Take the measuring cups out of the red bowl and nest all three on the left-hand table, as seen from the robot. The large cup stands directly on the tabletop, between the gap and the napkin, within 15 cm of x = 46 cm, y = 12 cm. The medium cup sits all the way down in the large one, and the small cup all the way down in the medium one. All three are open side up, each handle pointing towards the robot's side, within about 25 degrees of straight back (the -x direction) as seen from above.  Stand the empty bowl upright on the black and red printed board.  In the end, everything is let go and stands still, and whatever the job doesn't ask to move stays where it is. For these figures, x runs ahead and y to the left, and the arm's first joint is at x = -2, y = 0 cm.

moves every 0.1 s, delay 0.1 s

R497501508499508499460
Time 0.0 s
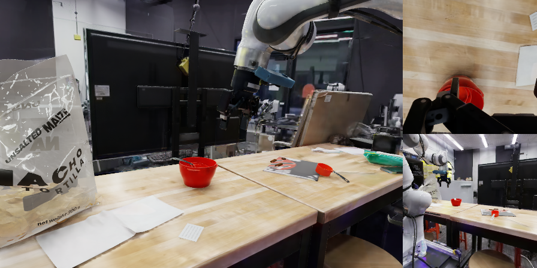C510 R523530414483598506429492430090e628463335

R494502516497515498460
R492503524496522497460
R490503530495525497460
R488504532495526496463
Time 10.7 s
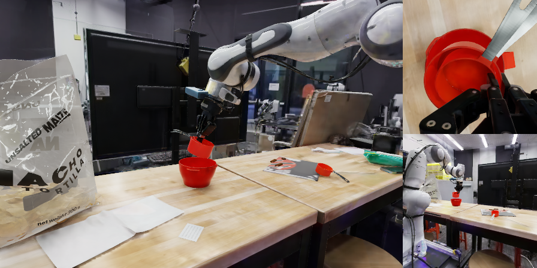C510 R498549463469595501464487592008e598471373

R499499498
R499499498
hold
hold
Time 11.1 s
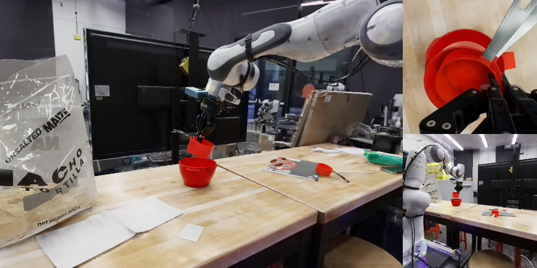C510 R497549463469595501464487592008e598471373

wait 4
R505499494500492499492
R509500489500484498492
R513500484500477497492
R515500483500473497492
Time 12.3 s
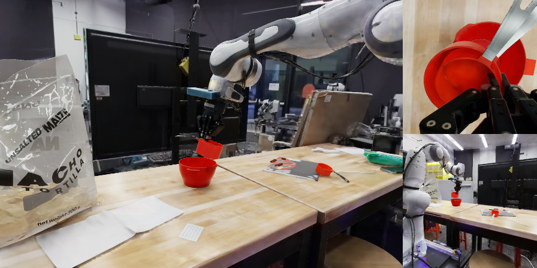C510 R504549455477597491432491573008e599470372

R516503481501470498492
R516504481502470498492
R517504481502470498492
R518505480502471498492
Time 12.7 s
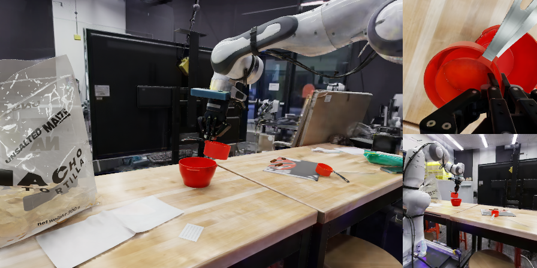C510 R508549450483598486415492551008e600469371

R518506480502471498492
R519506480502470498492
R519507480502470498492
R519507480503470498492
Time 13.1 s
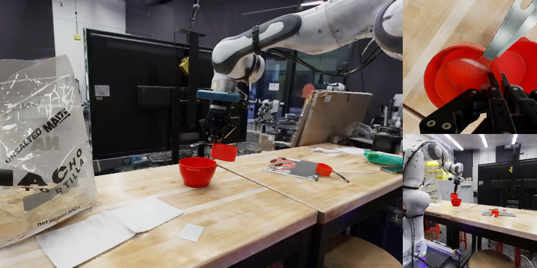C510 R513550445490598484404494526008e602468368

R518508480503470499492
R518508480503470499492
R519509480503470499492
R519510480503470499492
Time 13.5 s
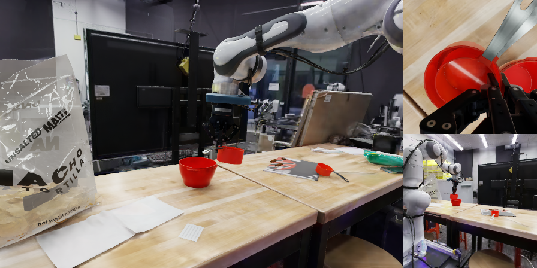C510 R517552440496599485400496499008e603467365

R518511480503470499492
R517511481504470500492
R516512482504470500492
R515513483505470501492
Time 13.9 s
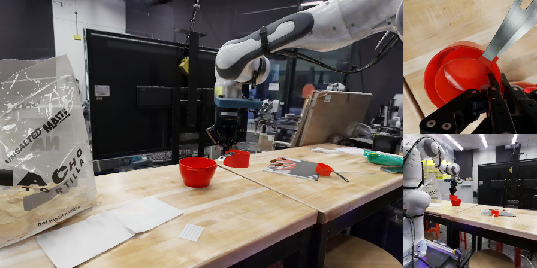C510 R522555435502599487404498471008e606465361

R513515484506470502492
R512517485506470502492
R511518486506470502492
R510519487506470503492
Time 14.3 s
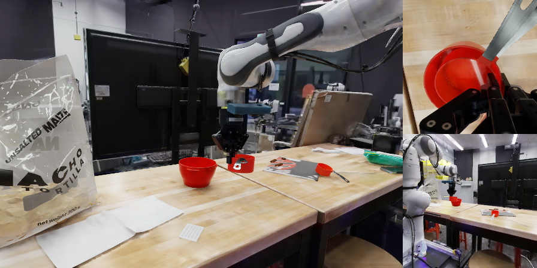C510 R527559430506599491415500447008e609464357

R509520489506469503492
R508521490506469503492
R507522491506469503492
R506522492506469504492
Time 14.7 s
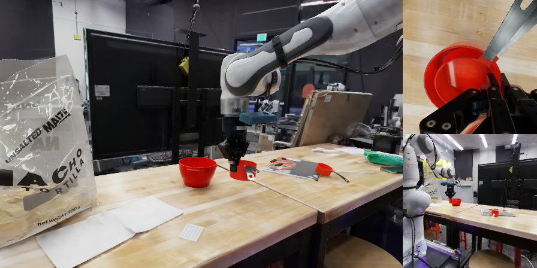C510 R529564427506600496433501426008e611463353

R504523494506469504492
R503523496505470504492
R502516498504478503492
R500514499504482503492
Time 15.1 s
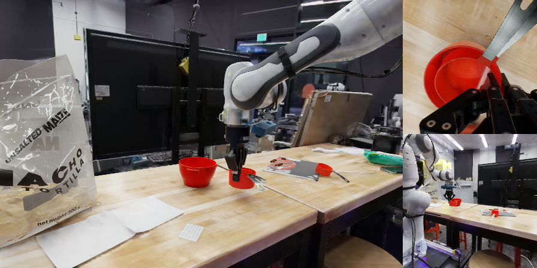C510 R531571425505600500454502411008e612463352

R499512501504484503492
R498512501504485503492
R498511501503488503492
R498510501503491503492
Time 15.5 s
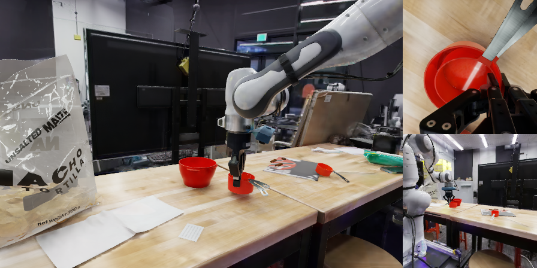C510 R531575425504600501465503407008e612463351

R498510502503493503492
R497510503502495503492
R497511503502495502492
R497508503502496502492
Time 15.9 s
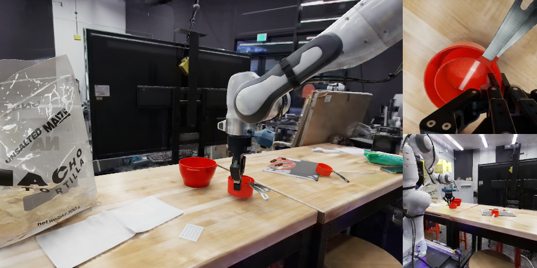C510 R532577425503600502467503406008e612463351

R496506504502496502492
R495505504502496502492
R495504504502496502492
R495504504502496502492
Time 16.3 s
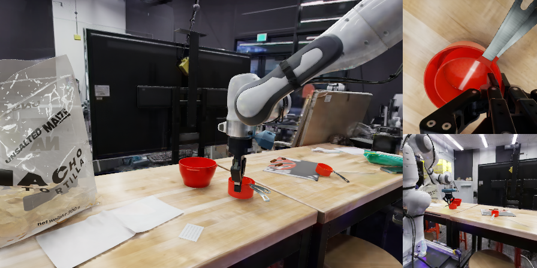C510 R532578424503600502467503406008e612463351

R495504504502496502492
R496503503501497501492
R497503502
R498502501
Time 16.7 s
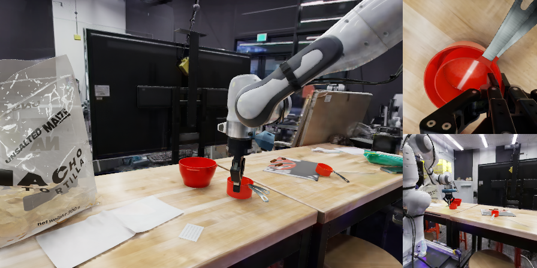C510 R531578425502600504470504405008e612463352

R498501501
hold
hold
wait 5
R499501500500500500522
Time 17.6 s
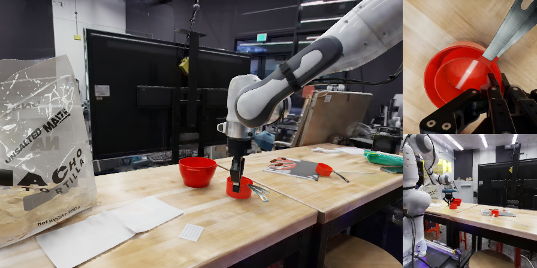C510 R531578425502600504470504405008e612463352

R500501500500500500522
R500501500500500500521
R501499500500500500511
R501497501
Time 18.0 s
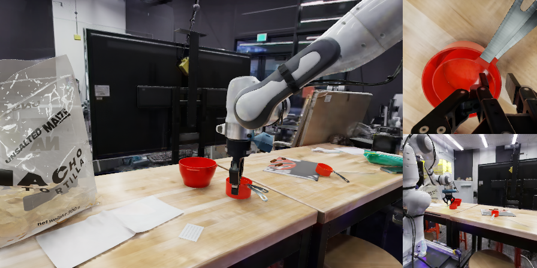C510 R530580425502600504470504405030e611463353

R501496501
R502496500
R502497500
R503498499
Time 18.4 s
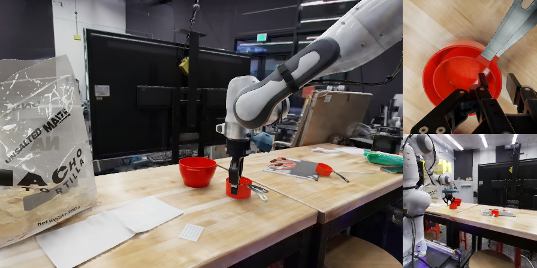C510 R530579426501600504470504405030e611463353

R503498499
R503498499
R503498499
R503498498
R502499498
R502500498
R503501497
R503501497
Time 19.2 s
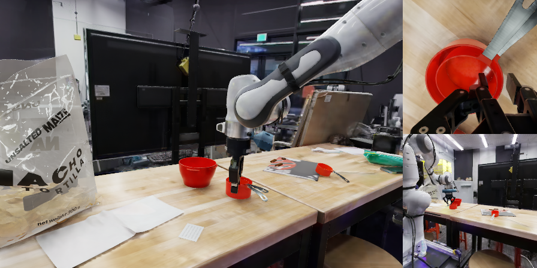C510 R530578426501600504470504405030e612463352

R502501498
hold
hold
hold
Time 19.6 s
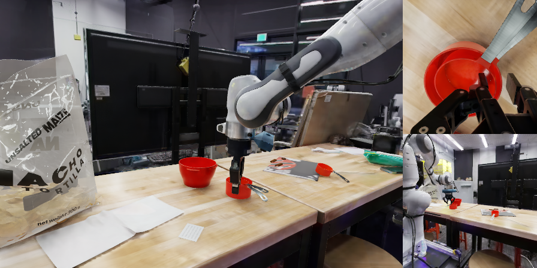C510 R531579426502600504470504405030e612463351

hold
R500483500
R500467500
R511463507500503502500
R522465514501505504500
R531474518500506505500
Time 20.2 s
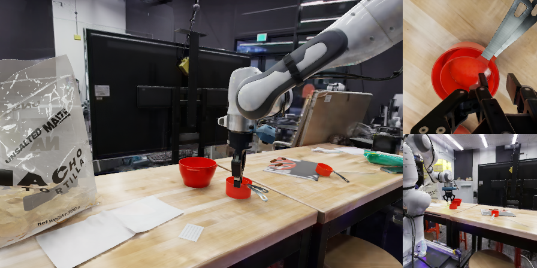C510 R533570427502600505469506405030e615462348

R537484519500506505500
R540491519500507505500
R540495518500507506500
R540496518500507506500
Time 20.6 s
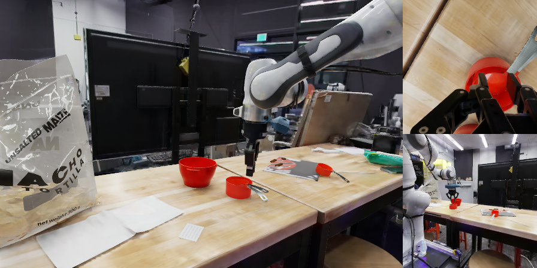C510 R546566434500600506463506407030e620462344

R540496519500507507500
R538496520501507507500
R538497522502507508500
R537497523502507508500
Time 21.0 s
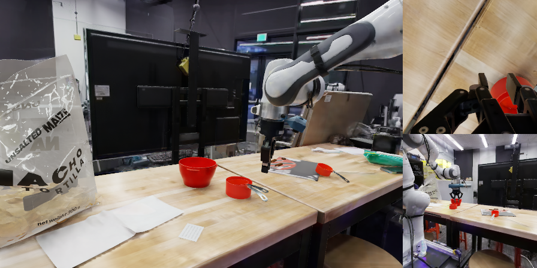C510 R559564440497600506457504410030e624462341

R537498523503507508500
R537498524503507507500
R537498524503507507500
R537498525503507507500
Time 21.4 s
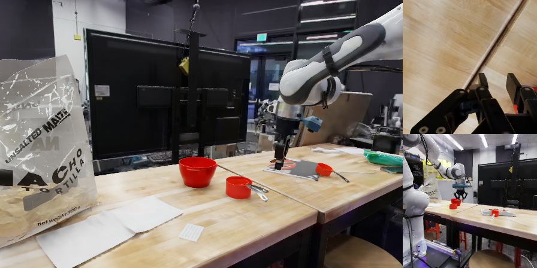C510 R572563446493599508451503413030e627462339

R537499526504507507500
R537499526504507507500
R537499526504507507500
R538499526504507507500
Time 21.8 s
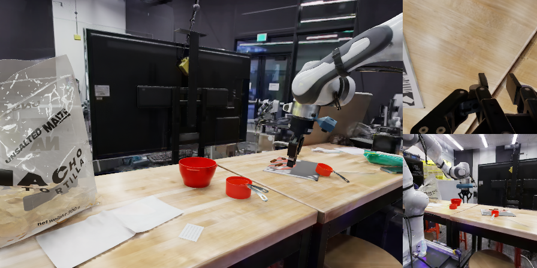C510 R585563453490599510445503417030e629462338

R538499527504507507500
R538499527504507507500
R538499528504507506500
R539499530504507506500
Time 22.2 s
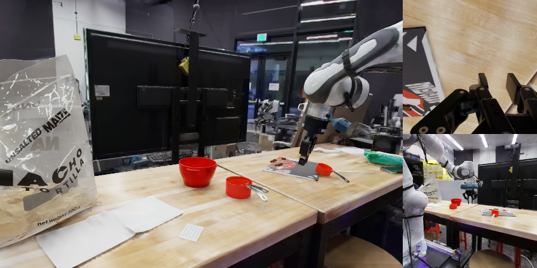C510 R598562458486598513440502420030e631463338

R539499532504508505500
R540499534504508505500
R541500536504508505500
R542502538504507504500
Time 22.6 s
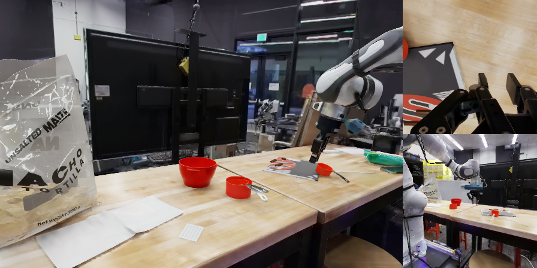C510 R610561464483597517434502425030e632463339

R543503538504507504500
R544503539503508503500
R544503539503508503500
R545503540504508503500
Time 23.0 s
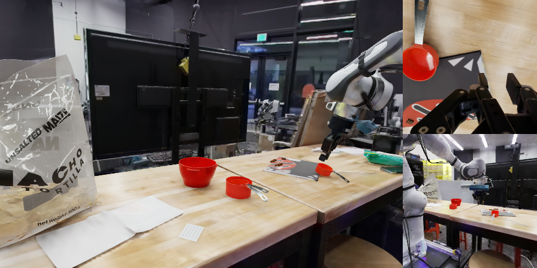C510 R623561470480596521429501429030e632462343

R544503539504507502500
R541504536504507502500
R535504532503506501500
R529504530503505501500
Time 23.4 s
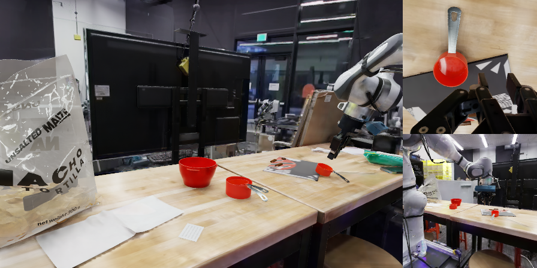C510 R634561477478594524425500433030e631462348

R525504527502505500500
R522504525502504500500
R519504522502504499500
R517504521502503499500
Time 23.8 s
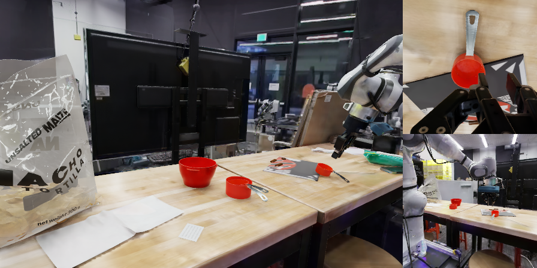C510 R639561480478594526423500436030e631463352

R516503519502503499500
R516503519502503500500
R517503519502503500500
R515504518502503499500
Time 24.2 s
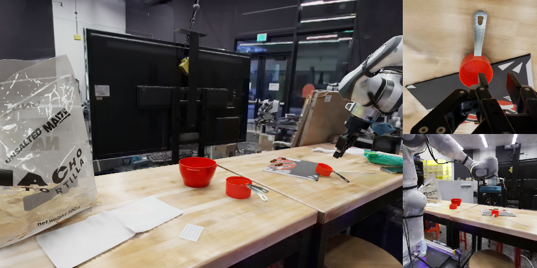C510 R641560482477593527423500437030e631463354

R513504516
R509504515
R508503514
R508503514
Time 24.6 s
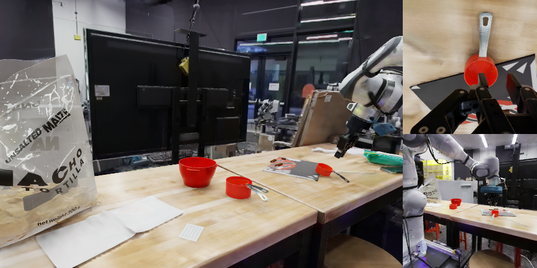C510 R643561483478593528422500437030e630463355

R507503512
R504503509
R501502505
R499500503
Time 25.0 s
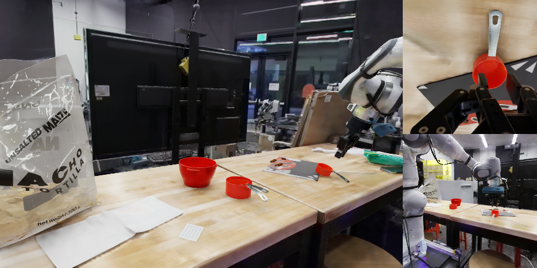C510 R645562486479594529421501439030e629463358

R498499500
R498498499
R499499498
R499499498
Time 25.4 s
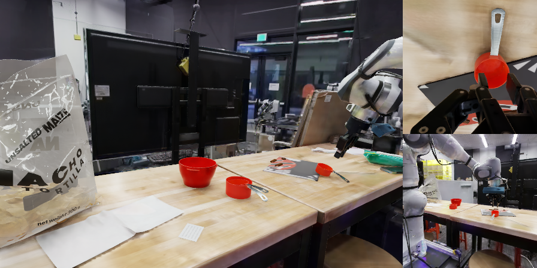C510 R644562486479594529421502438030e629463358

R499499498
R499499498
R499499498
R499499498
R499499498
R500513493500501501500
R500525489
R501528488499502501500
R500531491
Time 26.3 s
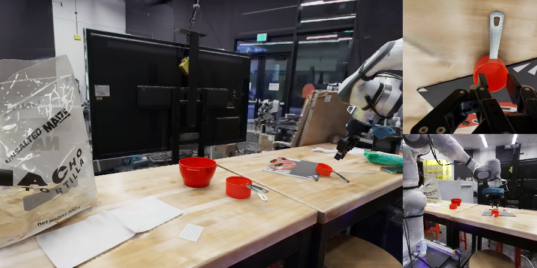C510 R645566484478593529421500439030e629463359

R500529497
R500527500
R501526502500501499500
R502522502
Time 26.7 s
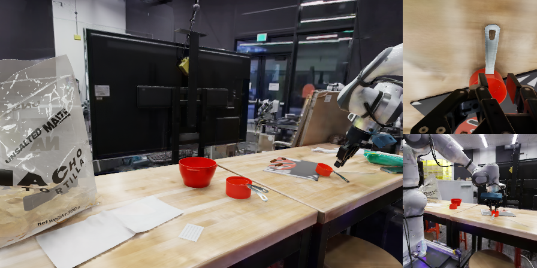C510 R644572483478593529420500440030e629464360

R502519503
R502516503
R502515503
R502516503
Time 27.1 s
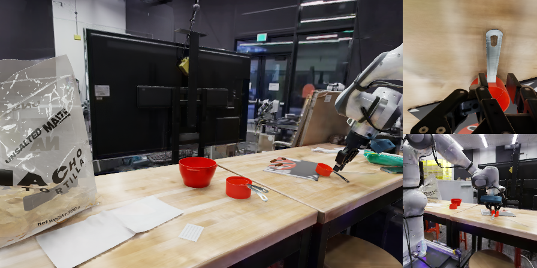C510 R644576484478593530420500441030e628464363

R502516502
R502514502
R502511502
R502508502
